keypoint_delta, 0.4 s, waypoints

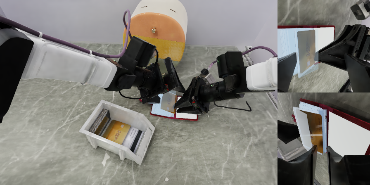R 148 475 358, -65 68 34, 67 72 -17, 21. L 117 436 381, 72 58 39, 67 -73 -13, 91. Camera 501, 2 75 66, 100 -3 0

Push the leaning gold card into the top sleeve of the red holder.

R521471498497494506503501506 L499501500503499499496505499
